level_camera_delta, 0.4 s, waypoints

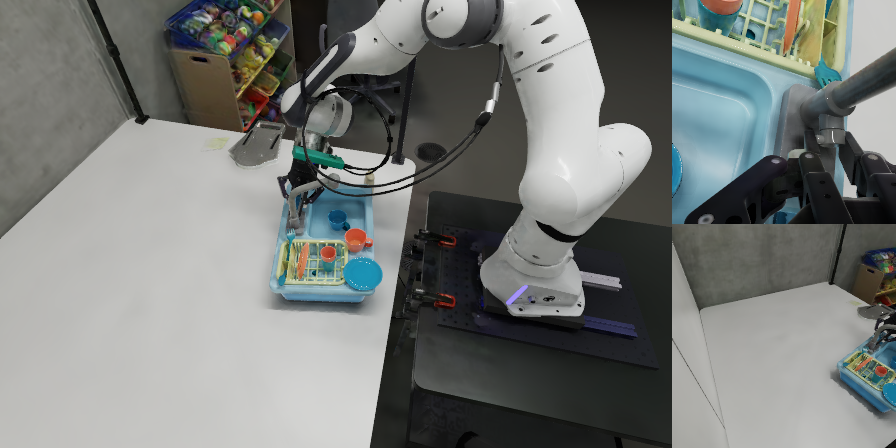R -116 771 702, -24 75 -62, -92 -37 -9, 23. Camera 908, 0 76 65, 100 0 0

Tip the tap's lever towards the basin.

R495499500499501515477
